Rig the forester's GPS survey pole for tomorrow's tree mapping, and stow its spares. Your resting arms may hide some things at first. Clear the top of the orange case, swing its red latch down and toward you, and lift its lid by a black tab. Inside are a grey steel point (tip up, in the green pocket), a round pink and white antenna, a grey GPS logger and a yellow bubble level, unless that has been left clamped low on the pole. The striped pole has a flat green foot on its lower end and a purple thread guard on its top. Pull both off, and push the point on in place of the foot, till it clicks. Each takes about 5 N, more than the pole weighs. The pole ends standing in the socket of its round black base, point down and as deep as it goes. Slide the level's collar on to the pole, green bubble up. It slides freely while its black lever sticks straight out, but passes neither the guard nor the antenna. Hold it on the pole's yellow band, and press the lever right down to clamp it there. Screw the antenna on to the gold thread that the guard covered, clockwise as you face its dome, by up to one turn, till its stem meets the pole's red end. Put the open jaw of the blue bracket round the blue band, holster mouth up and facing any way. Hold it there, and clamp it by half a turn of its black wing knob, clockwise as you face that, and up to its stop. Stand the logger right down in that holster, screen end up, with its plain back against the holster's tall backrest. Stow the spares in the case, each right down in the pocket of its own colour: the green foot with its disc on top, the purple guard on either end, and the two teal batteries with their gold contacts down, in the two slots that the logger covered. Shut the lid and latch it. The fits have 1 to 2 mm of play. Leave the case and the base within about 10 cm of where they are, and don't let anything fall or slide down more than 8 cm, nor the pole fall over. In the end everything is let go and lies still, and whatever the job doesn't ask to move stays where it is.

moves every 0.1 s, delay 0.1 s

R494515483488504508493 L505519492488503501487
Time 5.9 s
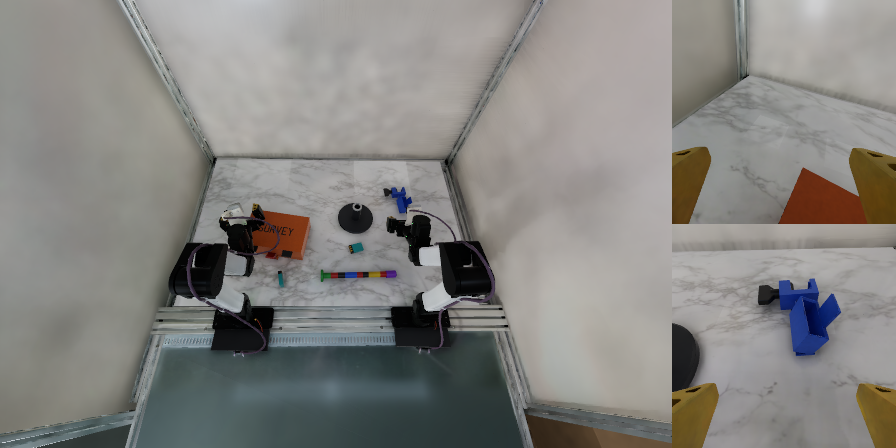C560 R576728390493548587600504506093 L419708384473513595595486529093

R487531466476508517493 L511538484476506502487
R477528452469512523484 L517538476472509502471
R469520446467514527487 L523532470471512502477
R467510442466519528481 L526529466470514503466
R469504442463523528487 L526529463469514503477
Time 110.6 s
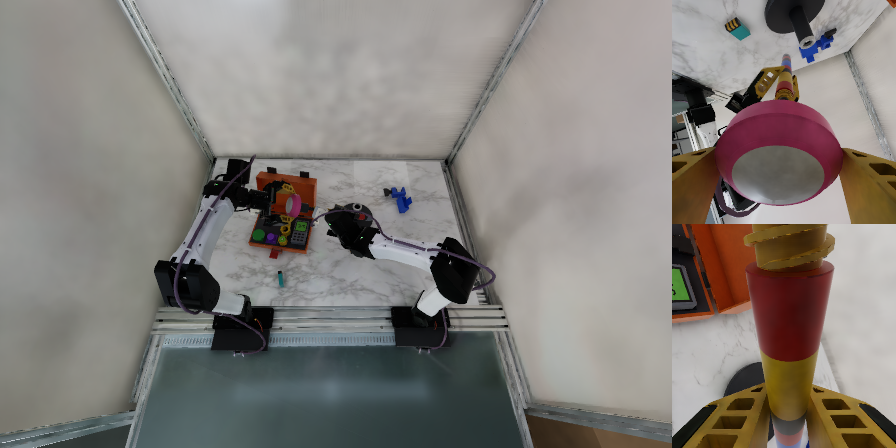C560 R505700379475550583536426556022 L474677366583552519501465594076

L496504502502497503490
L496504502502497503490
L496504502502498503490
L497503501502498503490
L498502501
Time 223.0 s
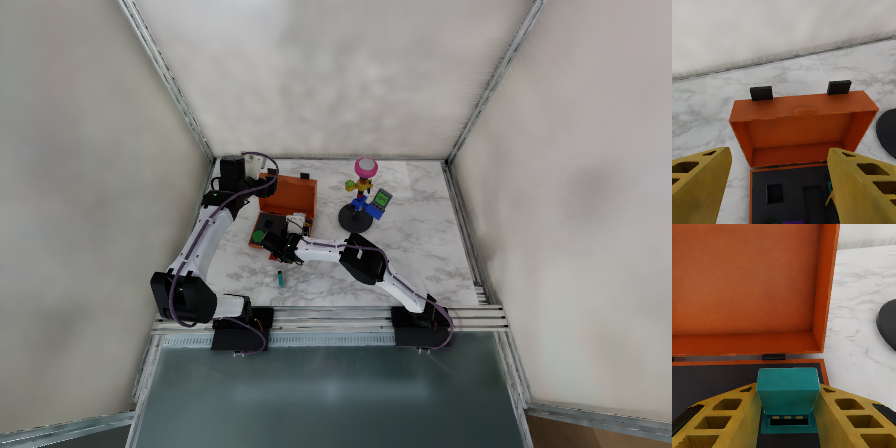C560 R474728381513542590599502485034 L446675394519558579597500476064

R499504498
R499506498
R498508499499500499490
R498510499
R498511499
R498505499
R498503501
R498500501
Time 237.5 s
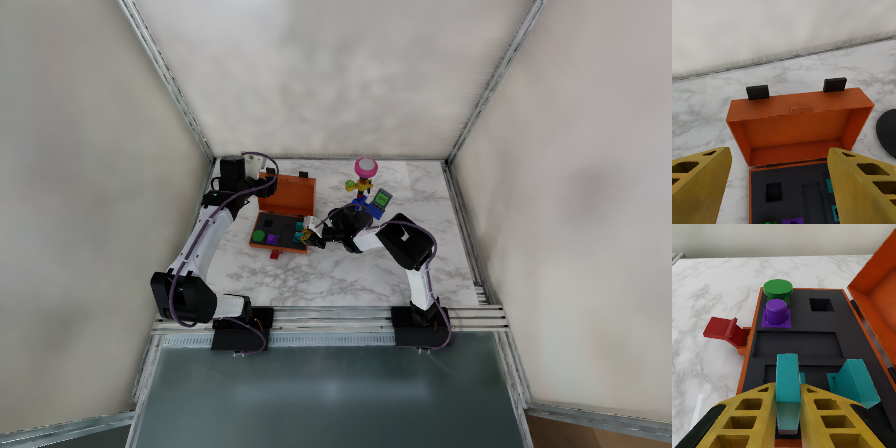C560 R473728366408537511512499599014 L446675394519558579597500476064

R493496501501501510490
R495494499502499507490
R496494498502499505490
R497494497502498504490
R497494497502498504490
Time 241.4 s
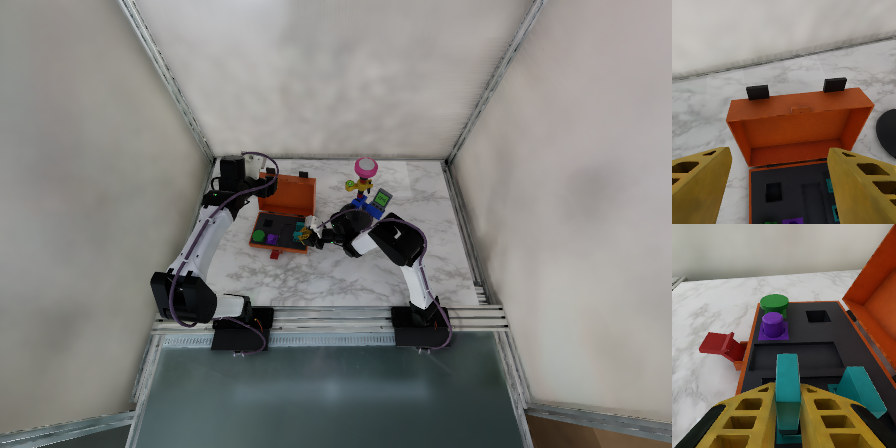C560 R471727367405527512513501599014 L446675394519558579597500476064

R499495503
R500497502
R500497502
R500498501
hold
R500498501
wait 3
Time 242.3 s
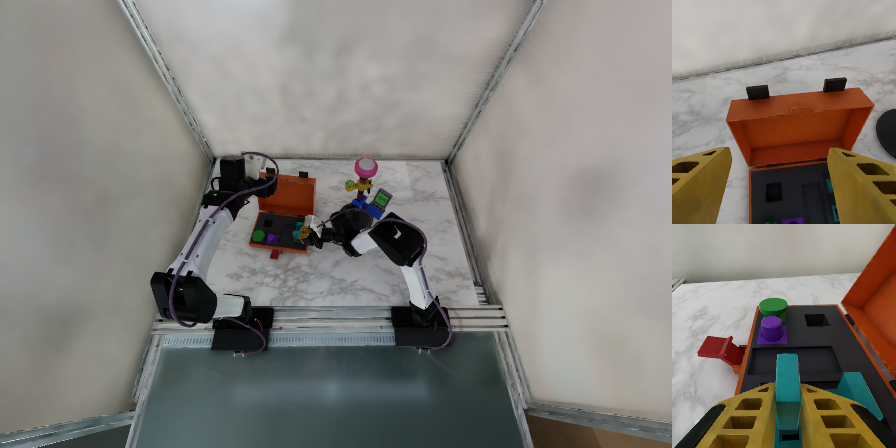C560 R470726367404526513513501599014 L446675394519558579597500476064

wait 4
R501501501
R502501502
R501500502
R502501502
R502501502
R502502501
R502502501
R502502502
R502502501
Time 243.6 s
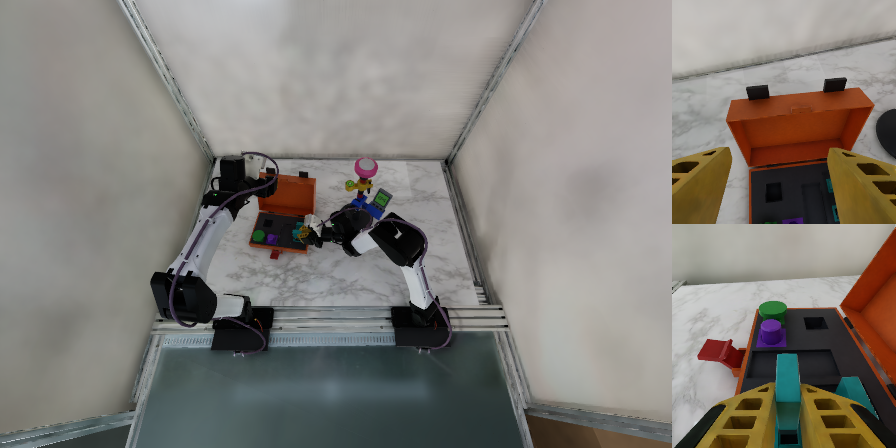C560 R470726368404526513513500599014 L446675394519558579597500476064

R502501501
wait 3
R500503499
R500505499
R500507499
R500509499499500499490
R499511499
R499513499
R499515499498500498490
R499517499
R499517499
R499517499
R499517499498500498490
R499517499498500498490
R500517499
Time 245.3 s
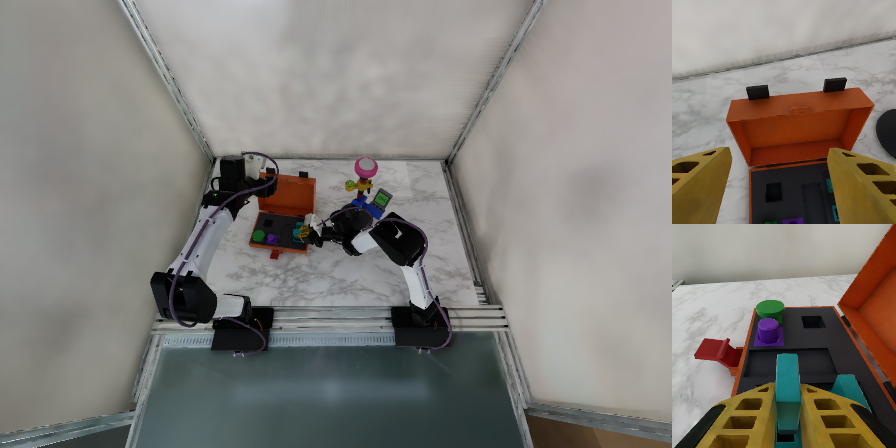C560 R470726368404526513514501599014 L446675394519558579597500476064

R500513498
R500505499
R500503499
hold
hold
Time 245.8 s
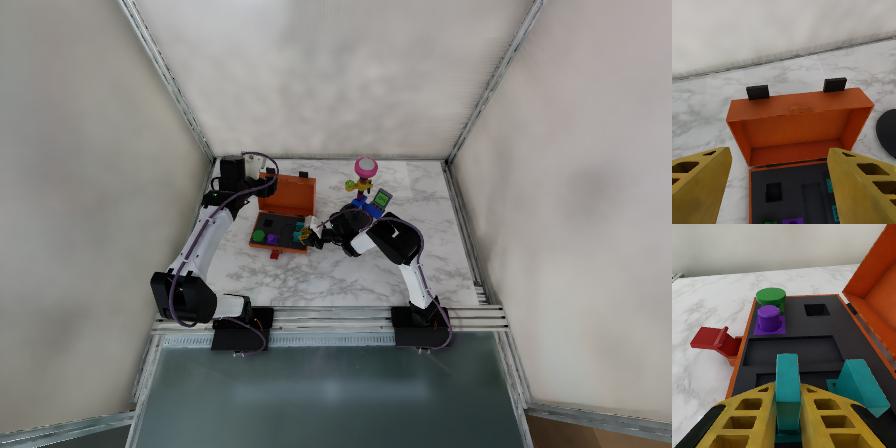C560 R470730368405528512514503599014 L446675394519558579597500476064

hold
R500500500502499501490
R500501500503497502490
R500505500503497502490
R501507500502497501490
R501506501502497501490
R501501501502497502490
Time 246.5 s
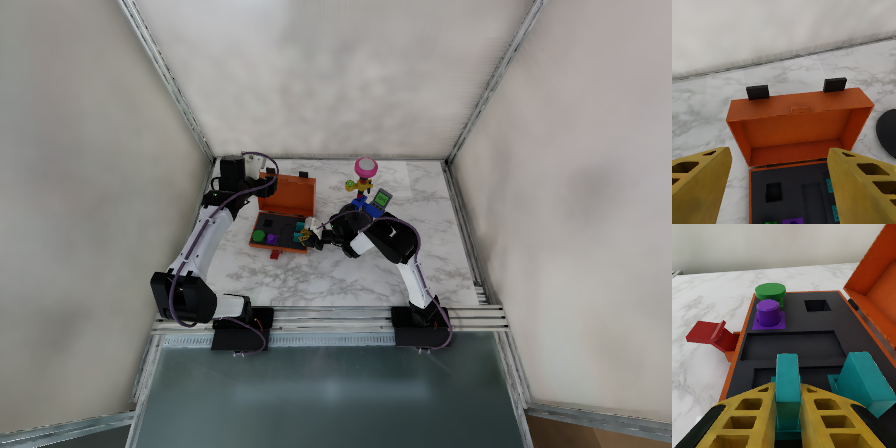C560 R470732368405528512513502599014 L446675394519558579597500476064

hold
hold
hold
hold
hold
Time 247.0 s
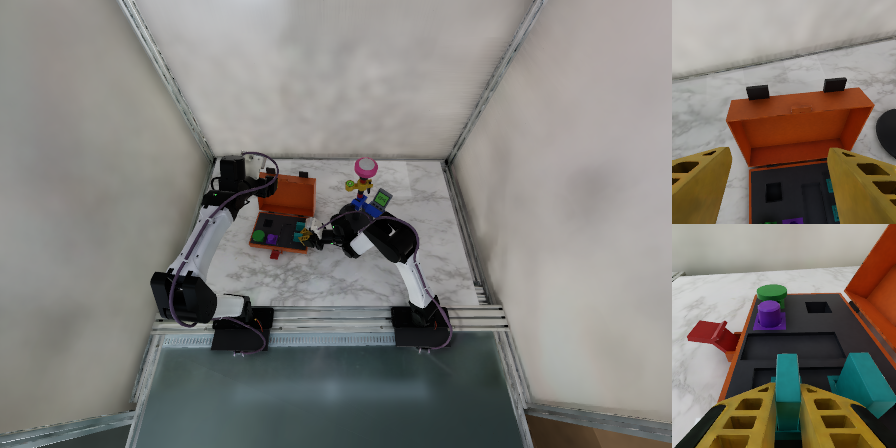C560 R470732368404526511512501599014 L446675394519558579597500476064

hold
hold
hold
hold
R500501500500501499514 L505512500490495500500
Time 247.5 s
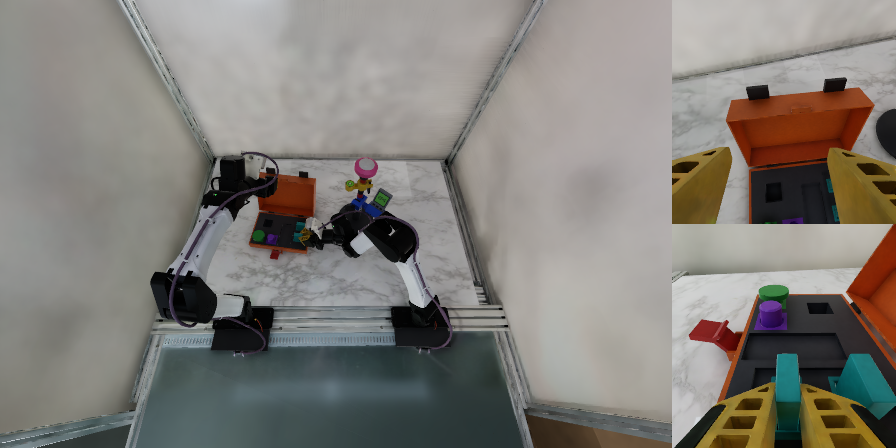C560 R470732368404526510510501599014 L446675394519558579597500476064

R501501500500501499509 L511524500480490501500
R501501500500501499506 L529530513474490503492
R500501500 L545531522471492504492
R511499498 L549532529474493505493
R522498497498501498500 L546533530478493505500
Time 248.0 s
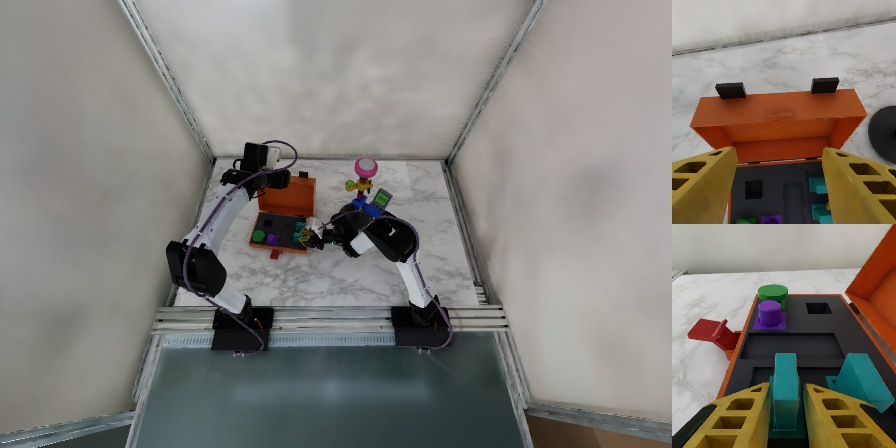C560 R471732368404526510511500599022 L458681404516573567598497480056

R537504495495507493500 L536532523482493505500
R546503493493511489500 L529529519486494505500
R557496480492516483500 L519524510490495505500
R563489468491518479500 L513519505492496504500
R565476458494517481500 L505514498493496504500
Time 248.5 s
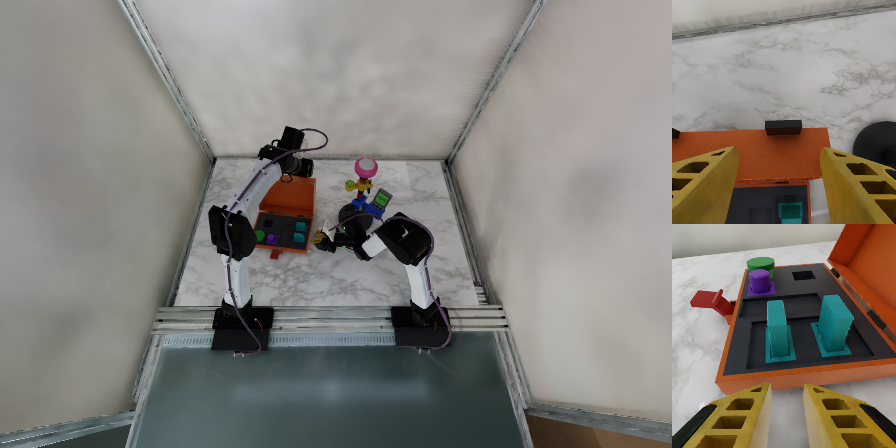C560 R486734366409538519522505597022 L474689417511582556599497484054

R563470457497515484500 L501510496495497503500
R555477460497511488500 L499509494495498503500
R548487463496508490500 L499509493495499503500
R537499471496506492500 L499509493496499503500
R529505477496505494500 L499509494496499503500
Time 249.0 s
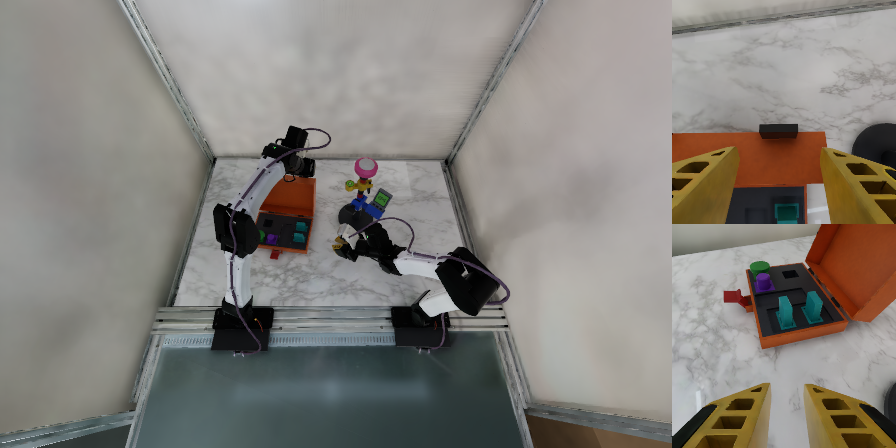C560 R506717353417545533537500593022 L475690418510583555599497486054

R519510484496503495500 L500508495497499503500
R513511488496502496500 L500507496497499502500
R508509491496501497500 L500505498
R507508491497501498500
R506506491
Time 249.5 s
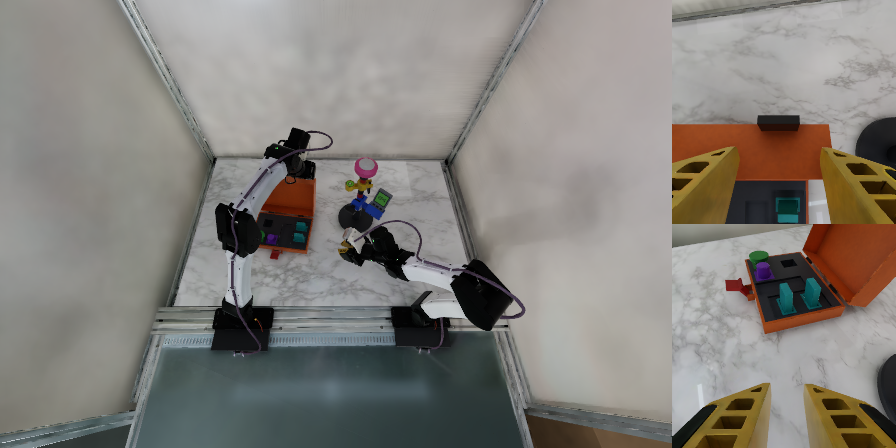C560 R510717350420549534539500592022 L475693416507585552599500487054

R506505492 L500498501
R505504494 L500498501
R502501496
R501501498
hold
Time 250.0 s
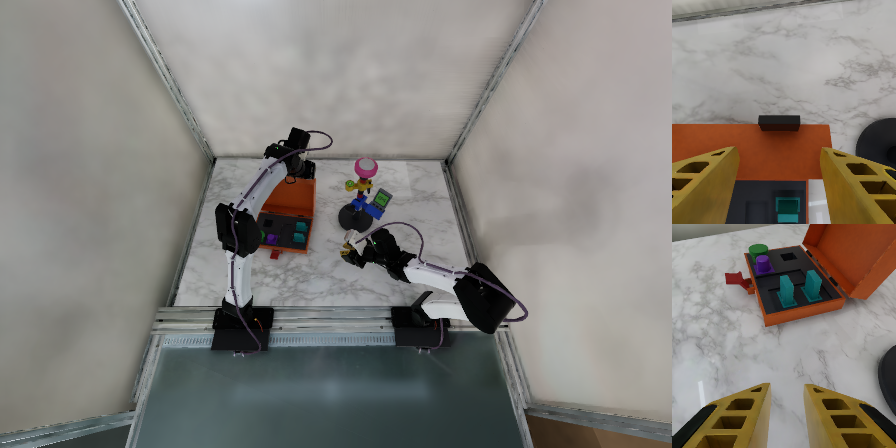C560 R512719349421550535540500592022 L475693416507585552599500488054

hold
hold
hold
hold
L502504507501501500500
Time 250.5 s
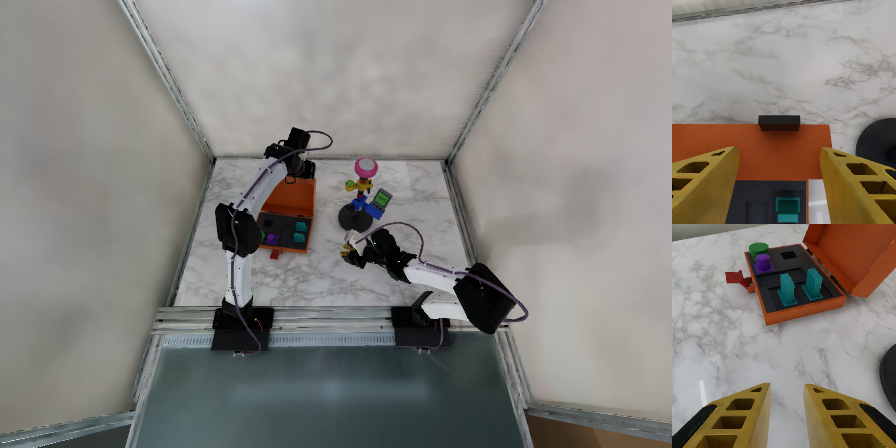C560 R512719349421550534540501592022 L475693416507585552599500488054

L503510512502501499500
L503510512
L502513513
L503513513
L503514513
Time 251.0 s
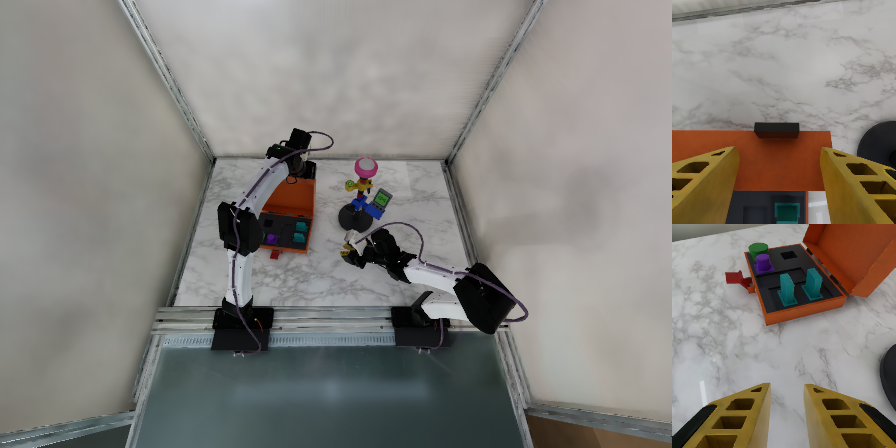C560 R512719349421550534540501591022 L476695418507585552599499488054

L503515511
L501516509500501500500
L501517508
L500517508
L499516508
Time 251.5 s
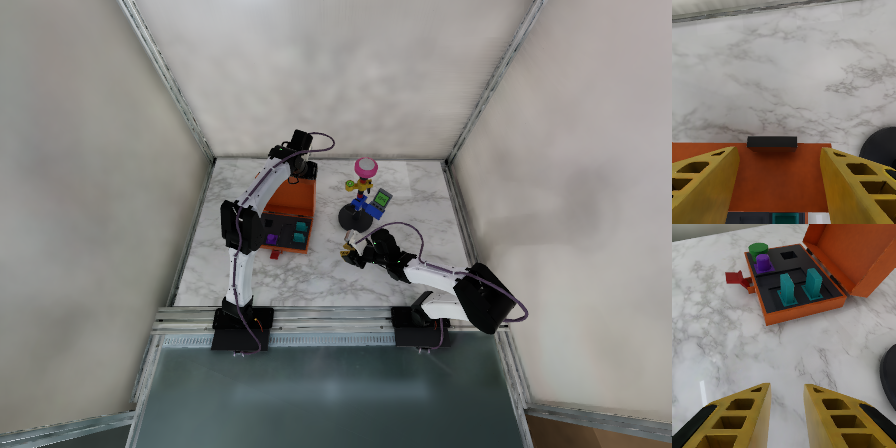C560 R512719349421550534540501591022 L477697420507585552599499488054

L499515508
L499513507
L499511506
L498510505
L498510505
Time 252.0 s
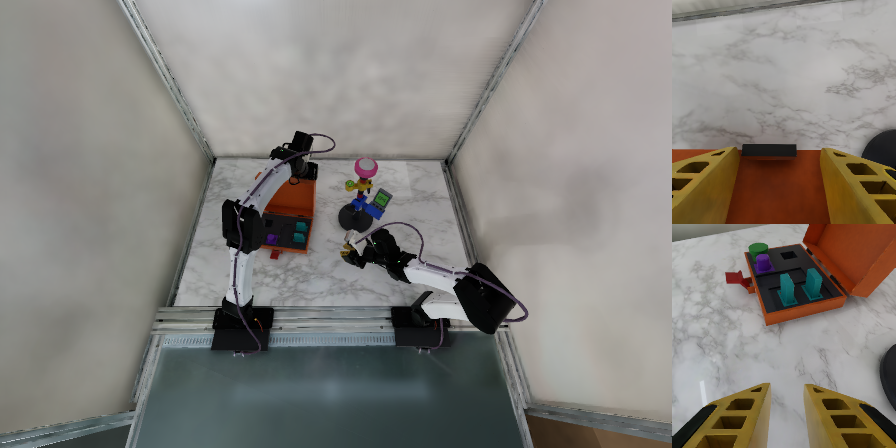C560 R512719349421550534540501591022 L477699421507585552599499488054

L498509505
L498509505
L498508504
L499505503
L500502502
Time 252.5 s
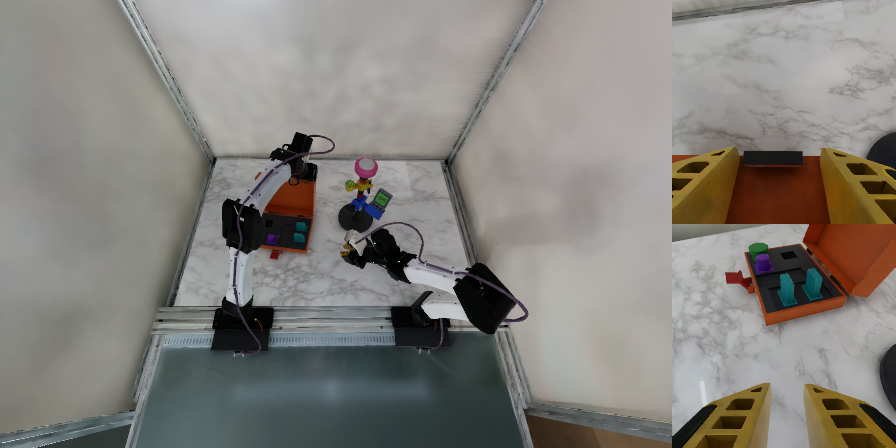C560 R512719349421550534540501591022 L476702422507585552599500488054

hold
hold
hold
hold
L501501499499500500495
L500501499499500500495
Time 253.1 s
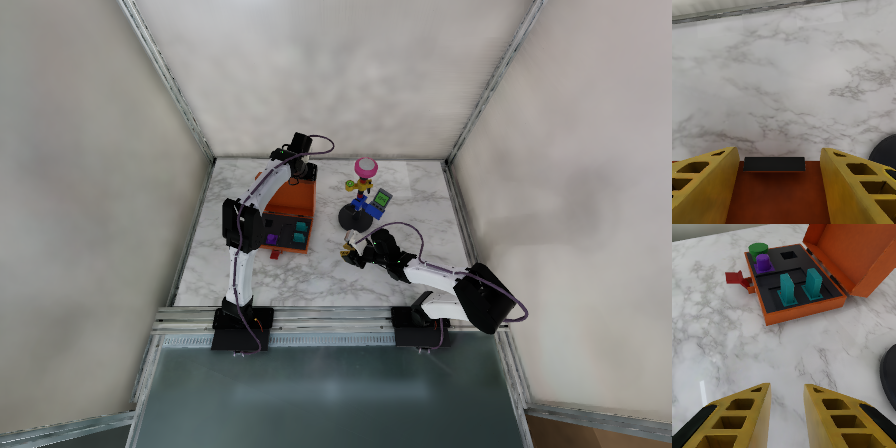C560 R512719349421550534540501591022 L476702423507584553599500487053

L500500499499499500494
L500499499499499500494
L500499499499499500494
L500498499499499500494
L500496499500499500494
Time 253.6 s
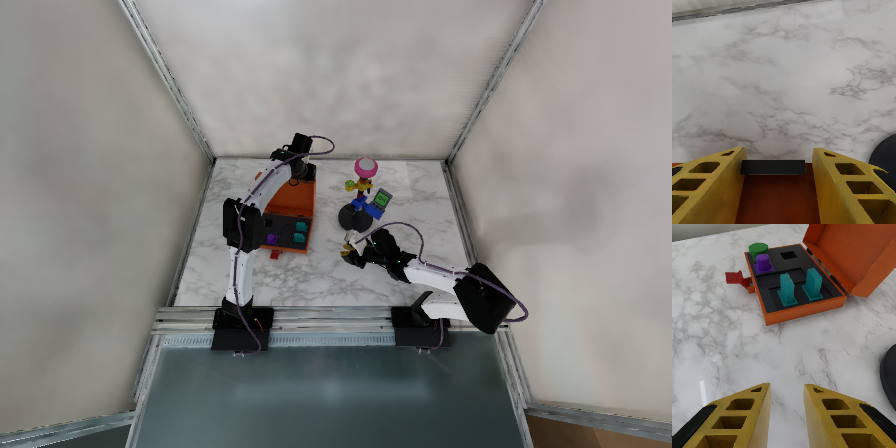C560 R512719349421550534540501591022 L476703423507585552599500487042

L500496498500500500494
L501496498500500500494
L502496498500500500494
L501496499500500500495
L501496499500500500495
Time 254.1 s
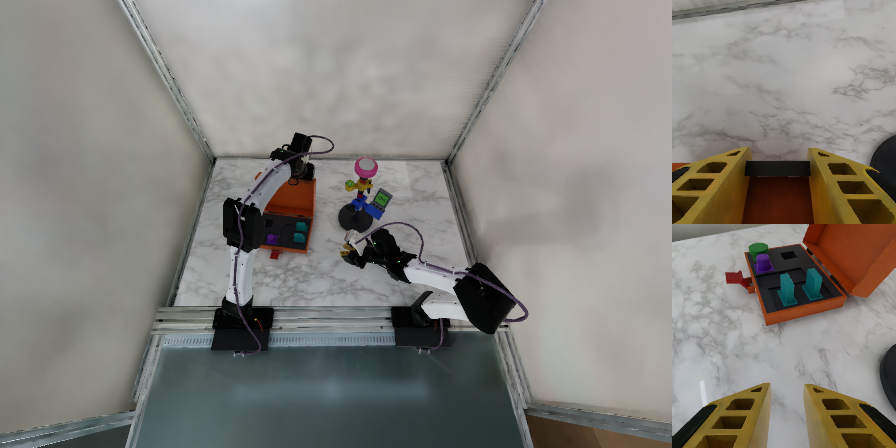C560 R512719349421550534540501591022 L476703423506585552599500487036

L500496499501500500507
L500496499
L500496500
L500497499
L499485493505499498500
L498475486510498498500
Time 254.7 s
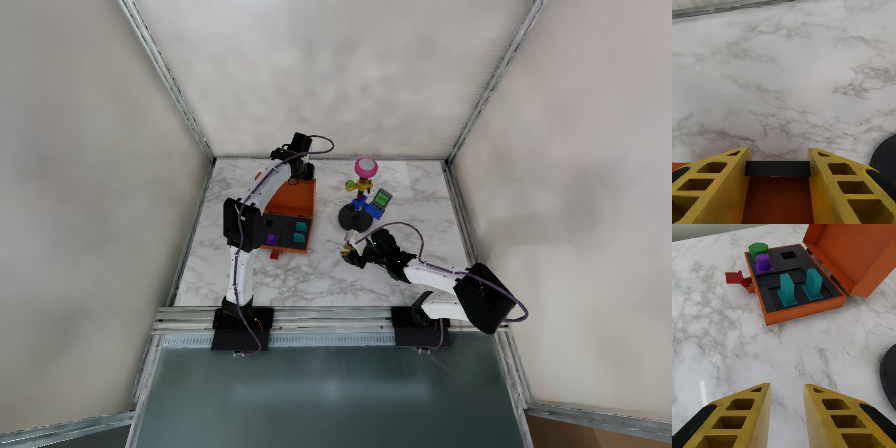C560 R512719349421550534540501591022 L476703423506585552599500487036

L495467466513498497500
L492462449514497497500
L490466438514497497500
L490474436514496497500
L490485439516495496500
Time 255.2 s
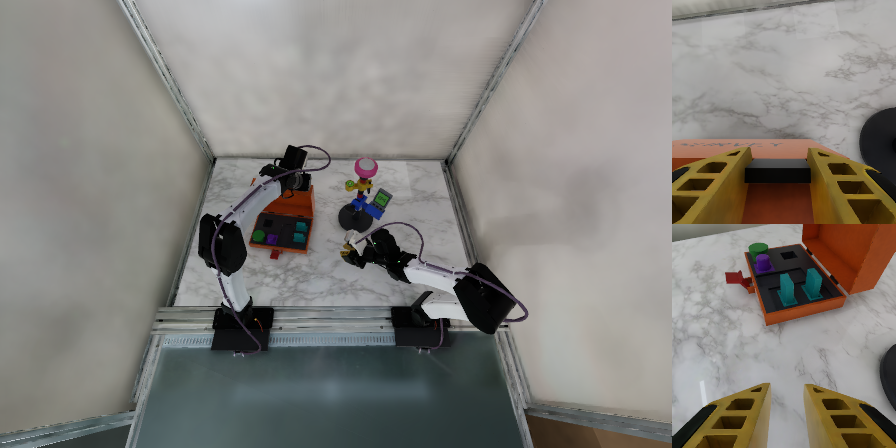C560 R512719349421550534540501591022 L473694404508579561599500487036

L489493439517494496500
L489503442517494495500
L490509445518494495500
L491517451519494494500
L493523454519495493500
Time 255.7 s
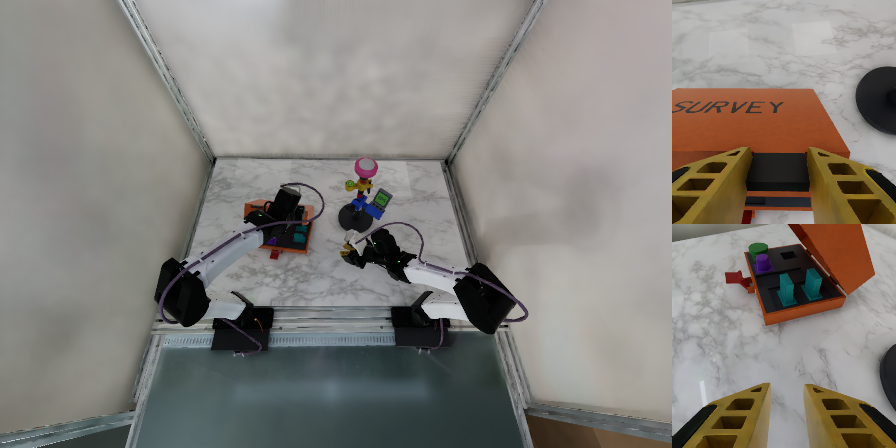C560 R512719349421550534540501591022 L470699375509570571599500487036

L495530461517496494500
L497535466515497494500
L498530477513498495500
L499524485510498496500
L500511494509498496500
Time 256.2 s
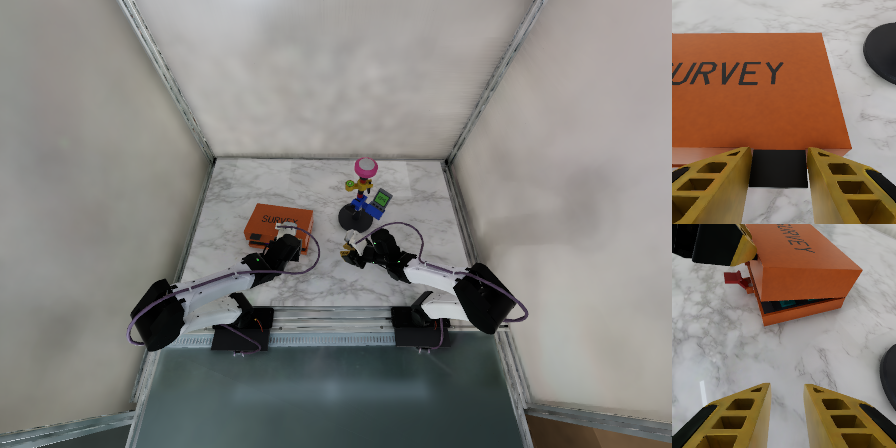C560 R512719349421550534540501591022 L468716356510561578599501487036

L500506498509498496500
L500506498507499497500
L500507498506499497500
L500508498505499497500
L500510497505499497500
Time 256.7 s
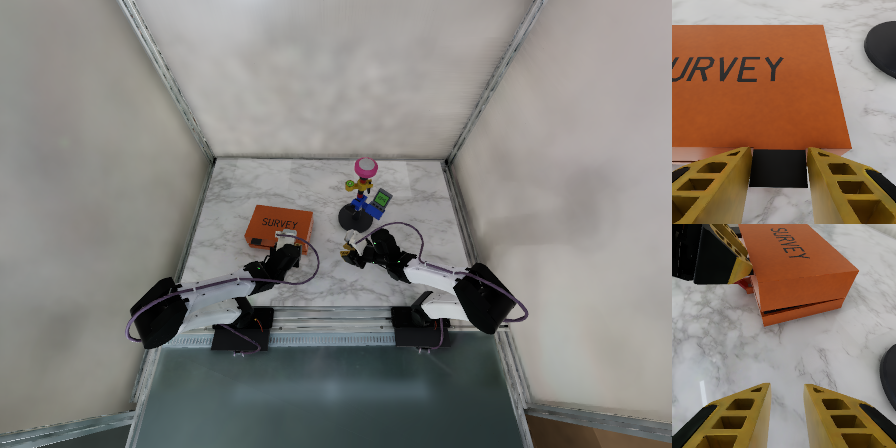C560 R512719349421550534540501591022 L468720354511557582599500487036

L499513496504499499500
L498515495
L498512496
L498509497
L498507497
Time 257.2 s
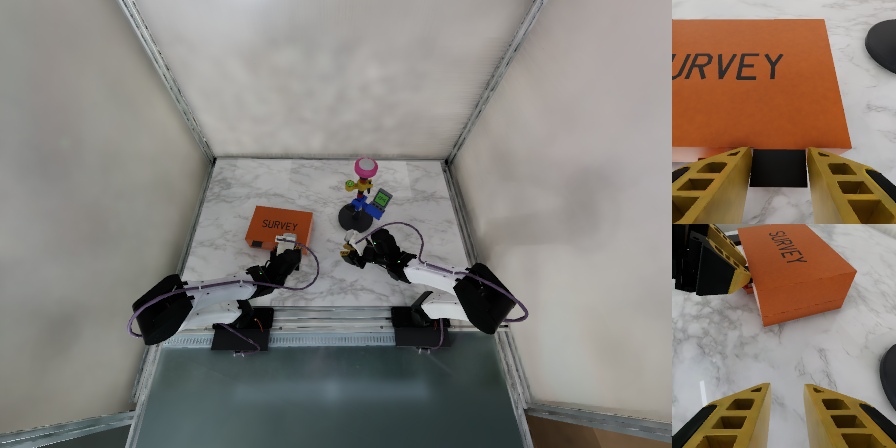C560 R512719349421550534540501591022 L468723353511554583599500487036

L498507497
L498507497
L498507497
L498507498
L498507497
L498507498
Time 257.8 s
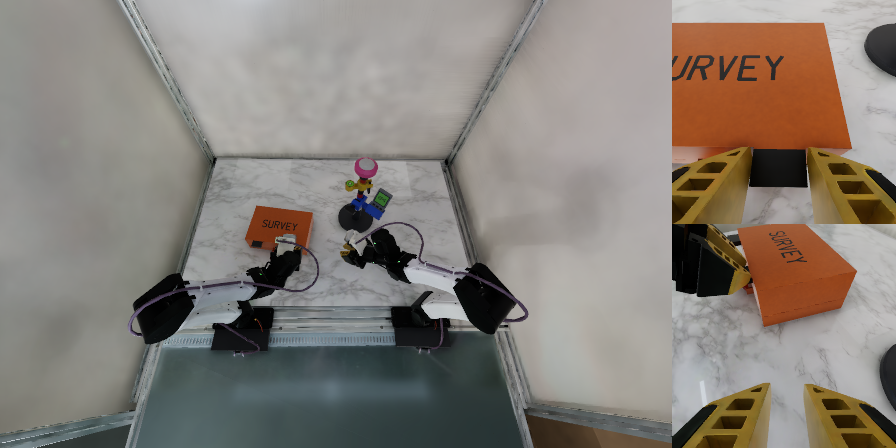C560 R512719349421550534540501591022 L468723353510552585599500488036

L498507498497500500500
L498507498497500501500
L498507497497500501500
L498507497497500501500
L498507498497500501516
L498507498497500501516
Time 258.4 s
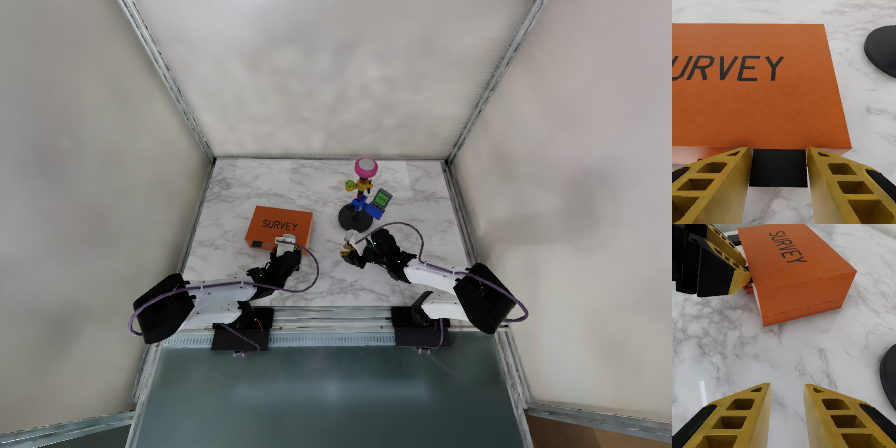C560 R512719349421550534540501591022 L468723353511551585599500488039

L498505498497501501510
hold
L499496501
L499495502
L500494502
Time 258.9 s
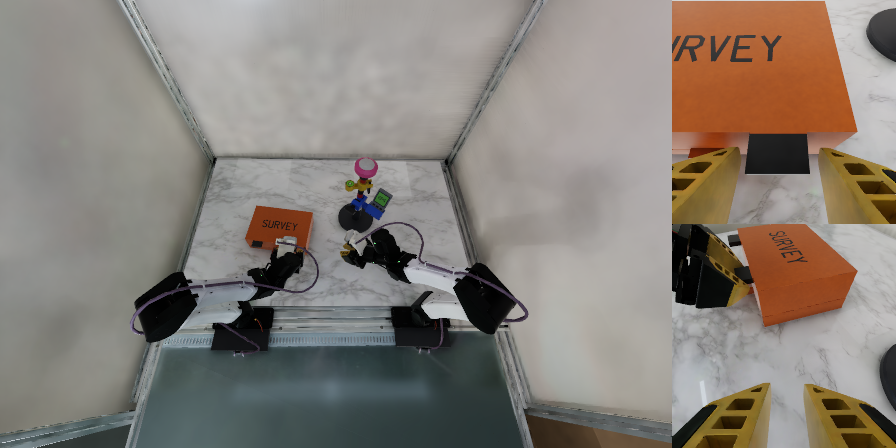C560 R512719349421550534540501591022 L468726352512555583599499486051

L500494503
L500495503
L500496503
L495496495500498503500
L490496487499497505500
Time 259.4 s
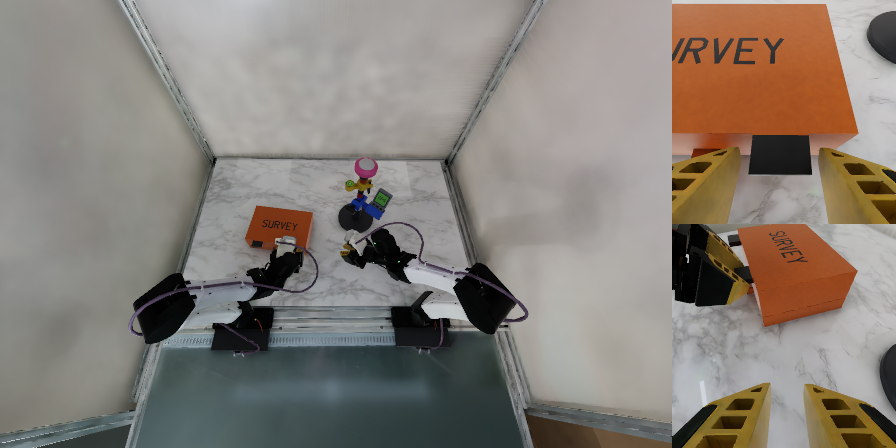C560 R512719349421550534540501591022 L467726352511555583599500487051

L491496479497499505500
L494498475495502505500
L490504472490505504478
L484509471486507503478
L479515474482507500465
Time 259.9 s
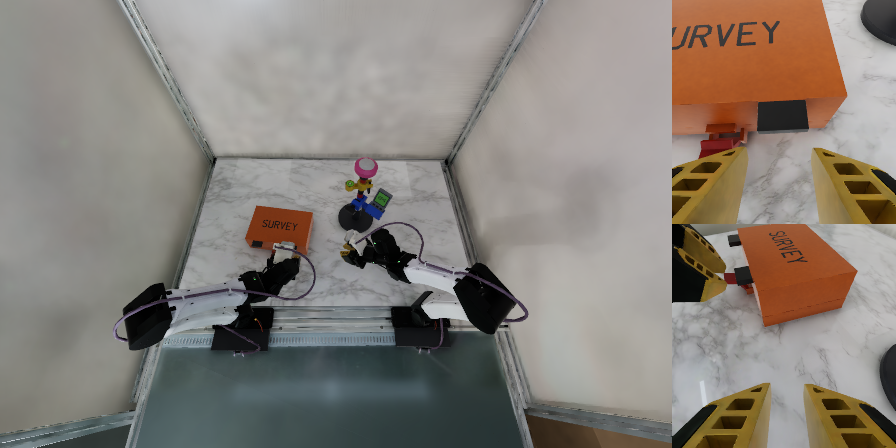C560 R512719349421550534540501591022 L465724344514559579598502482036

L478521476479507499476
L469534484478501503482
L466544487477498506500
L470546488479498508500
L477543487481499508500
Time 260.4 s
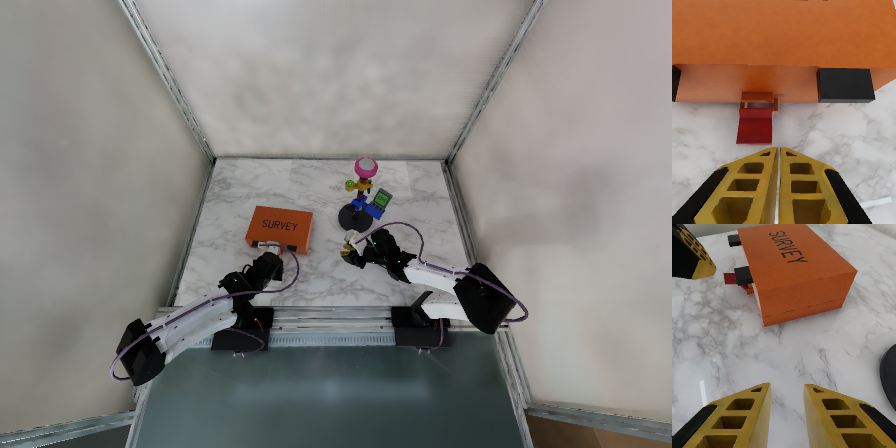C560 R512719349421550534540501591022 L453729341512572568599495488000

L491529489487503505500
L498518492492503503500
L502510494496504501500
L502508496497503500500
L502507496497502500500
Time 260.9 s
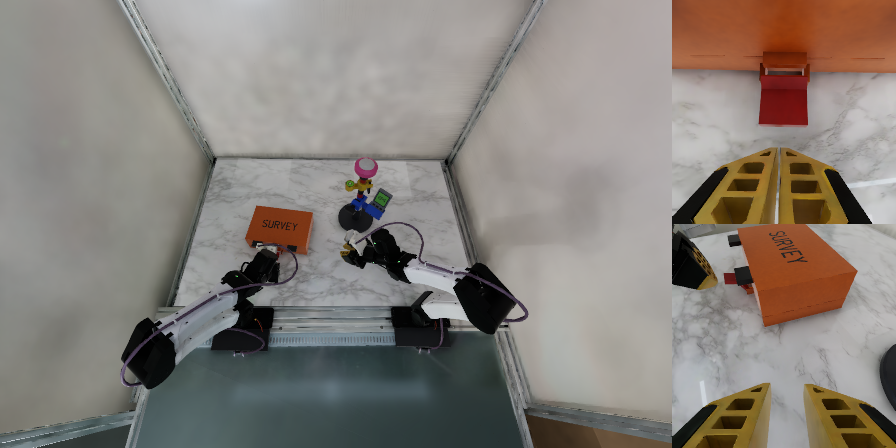C560 R512719349421550534540501591022 L449736339507581559599499489000

L501507496
L501506497
L501504498
hold
hold
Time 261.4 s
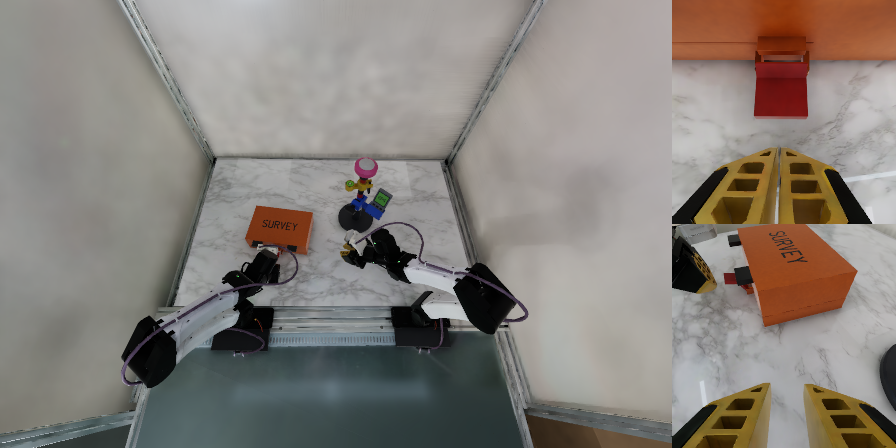C560 R512719349421550534540501591022 L449738338508582556599499488000

L501499501
hold
L501499502
L501499502
L501499502
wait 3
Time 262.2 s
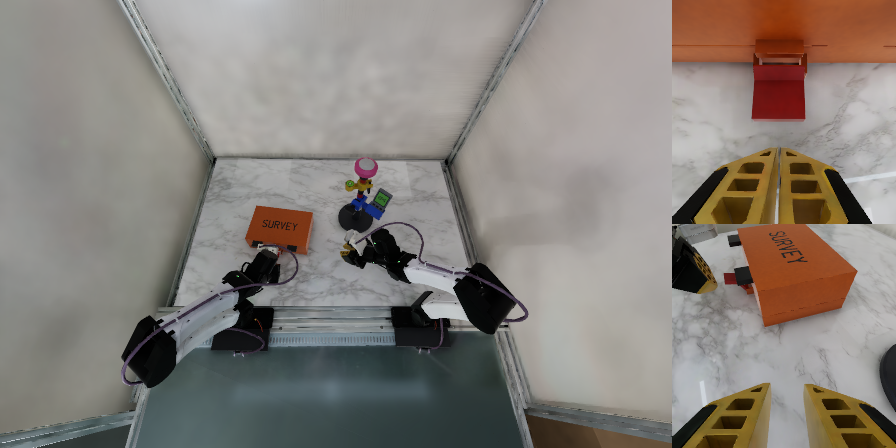C560 R512719349421550534540501591022 L449738339508582557599499487000

hold
L502499505501501500500
L504498511503501499500
L504498514
L504498515
L502500512501500500500
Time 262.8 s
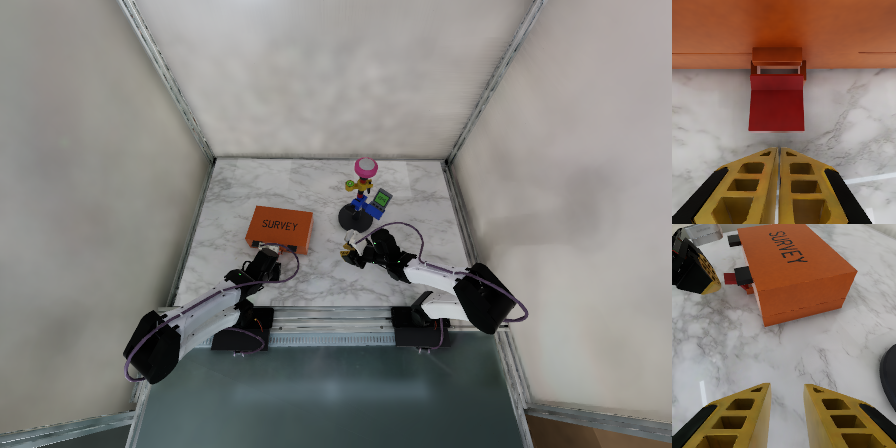C560 R512719349421550534540501591022 L450739341508582557599499487000

L501501510499500501500
L502494511
L504486515502501499500
L506480518503501498500
L506478520504500497500
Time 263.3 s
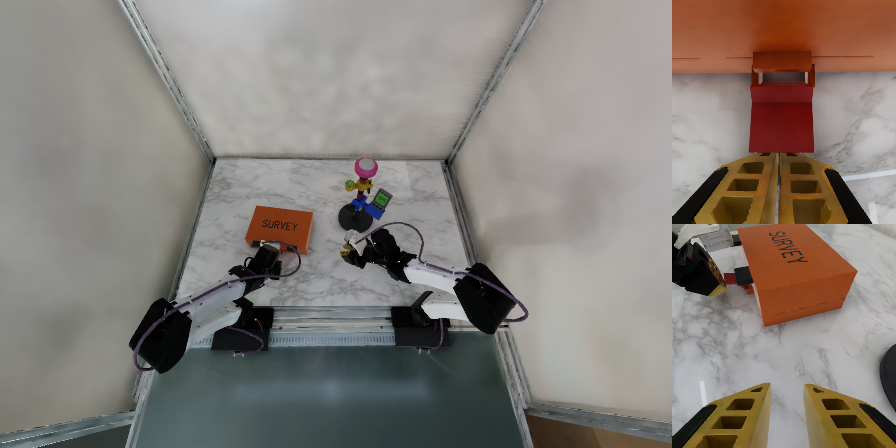C560 R512719349421550534540501591022 L449740343506584554599501487000

L506480520503500498500
L505480521504499498500
L505481519504499498500
L505483516505500498500
L505485513505500498500
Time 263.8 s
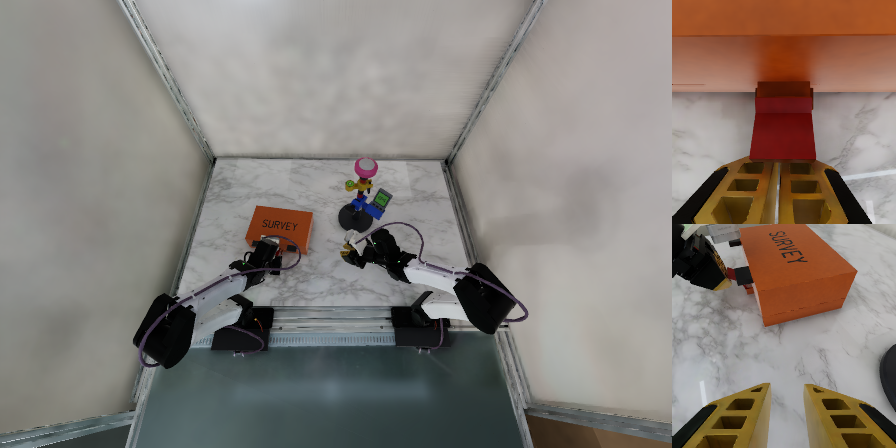C560 R512719349421550534540501591022 L449739345506585553599501487000

L504485512505500498500
L504485513505500498500
L504485512505500498500
L504486511504499498500
L503490508503499499500
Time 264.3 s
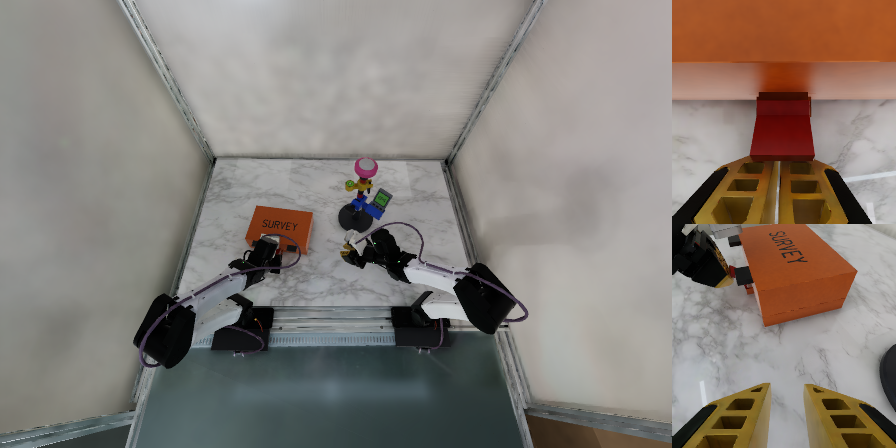C560 R512719349421550534540501591022 L450737347507584554599500487000

L502494505
L501496503
L501497503
L501497503
L501497504
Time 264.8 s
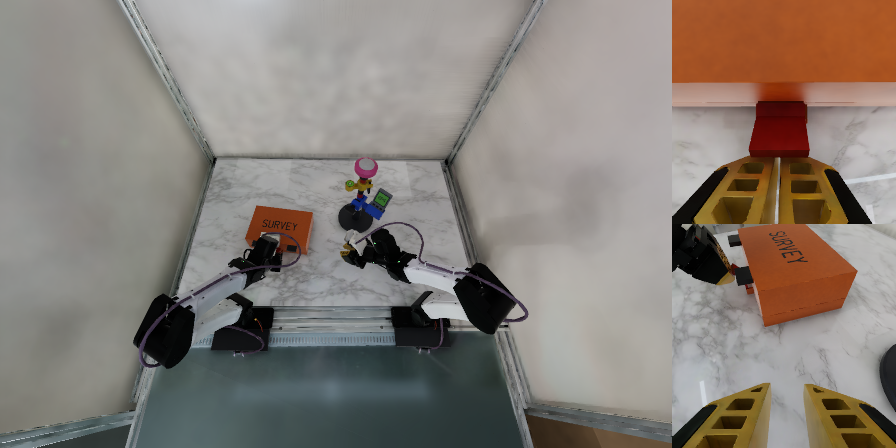C560 R512719349421550534540501591022 L450736348507583555599500487000

L501497503
L500497504
L500497504
L500497504
L500497503
L500497503
L500498503
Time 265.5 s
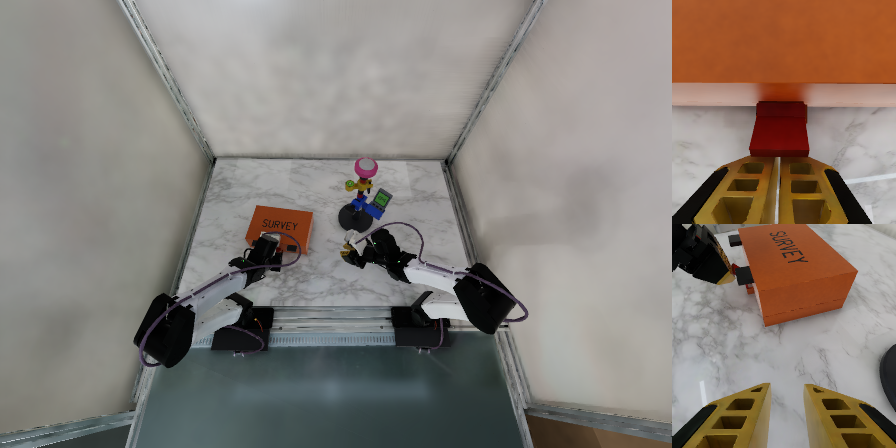C560 R512719349421550534540501591022 L450735348507583555599500488000

L500498502
L500499502
L500499502
L500499502
L500499502
L500499502
L500499502
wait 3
L495504488497499501500
L489508474494498503500
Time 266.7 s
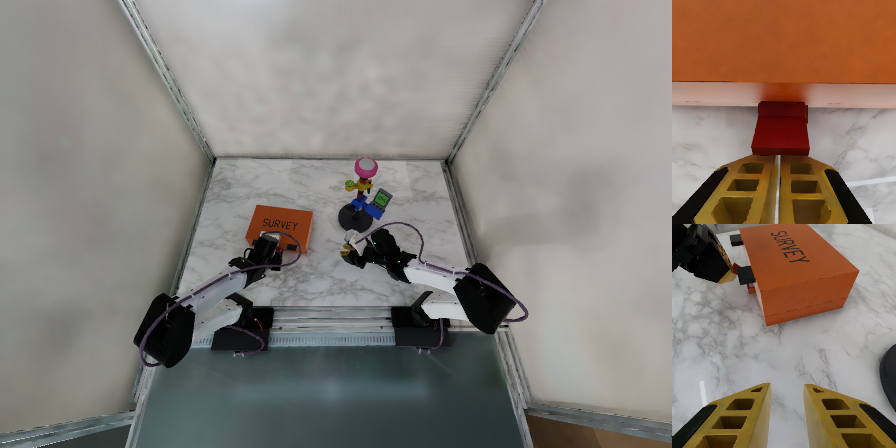C560 R512719349421550534540501591022 L450735349506583556599500488000

L486503465493497504535
L483501457491497505535
L485496454490498504540
L486494452488500505531
L487499454487502506522
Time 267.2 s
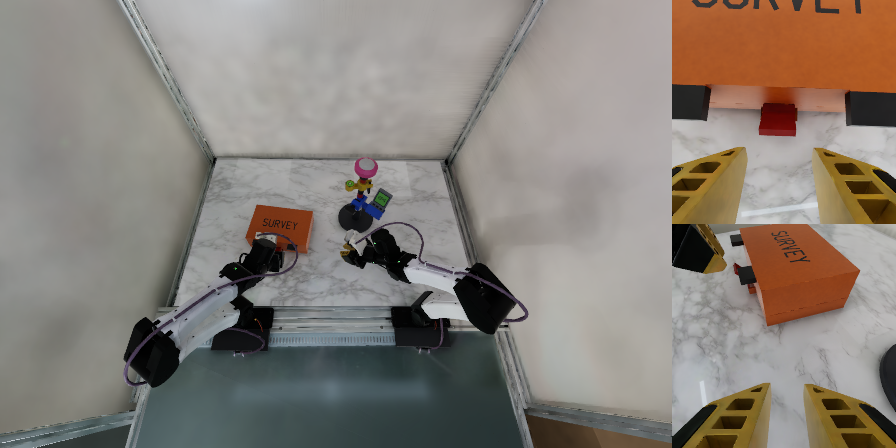C560 R512719349421550534540501591022 L451724346510575565599496490050

L486507458485502507507
L482521462483501510500
L481528467483501510500
L481532470483501511500
L482531472484501510500
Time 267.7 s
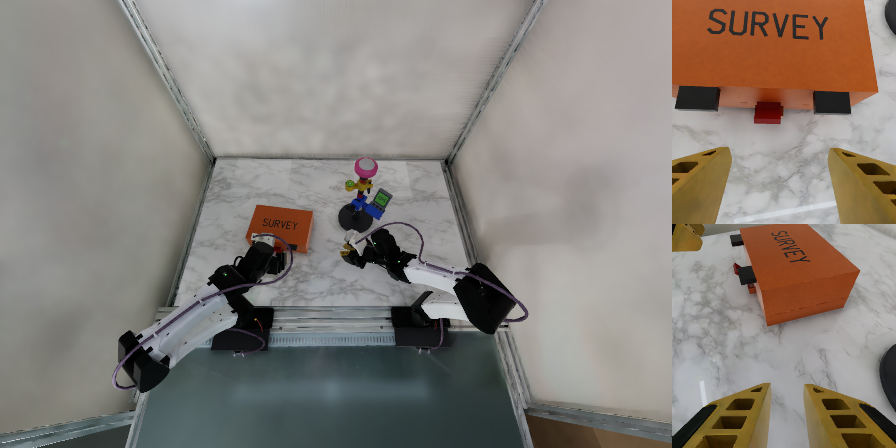C560 R512719349421550534540501591022 L453715342513572568599493488064

L483530473484501510500
L484529473484501509500
L485528474485501509500
L487525477487502508500
L489522480489502507500
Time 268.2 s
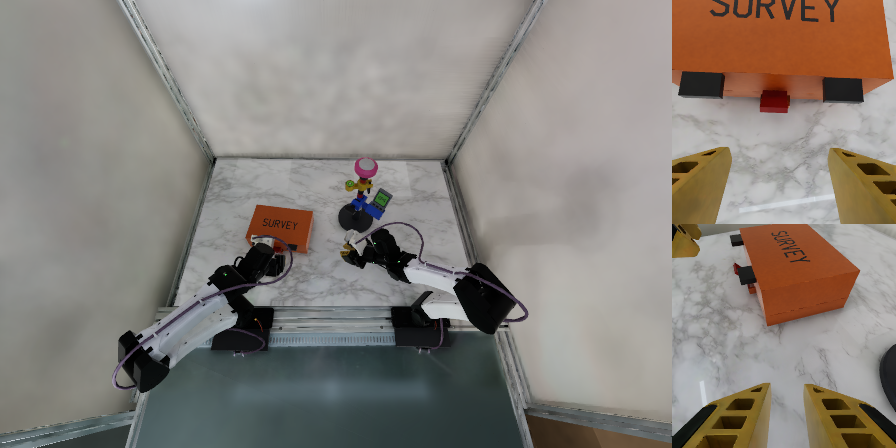C560 R512719349421550534540501591022 L451718340511576564599495489064

L491519483490502506500
L493514486492502505500
L496508491495501503500
L497505495497501502500
L499502498
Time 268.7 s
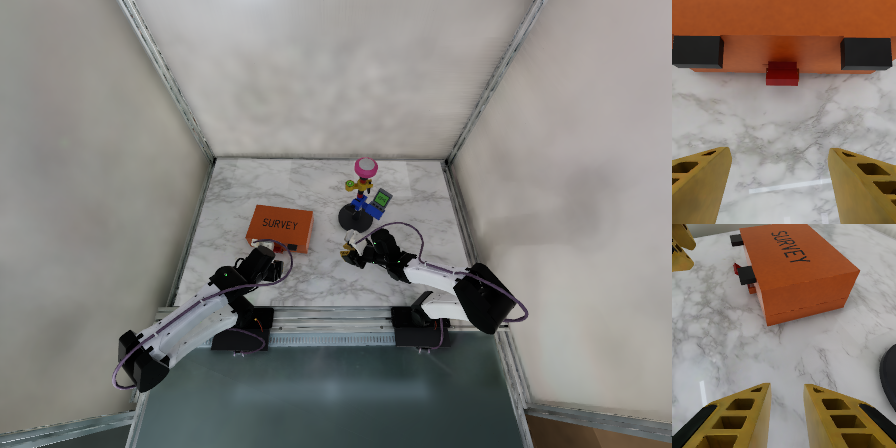C560 R512719349421550534540501591022 L449722336508582557599499488064

hold
hold
hold
hold
hold
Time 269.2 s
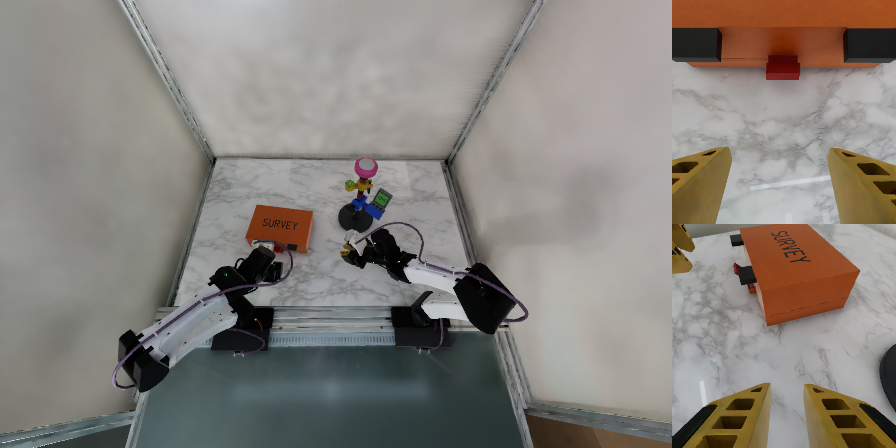C560 R512719349421550534540501591022 L449723335507582556599500488064

hold
hold
hold
hold
hold
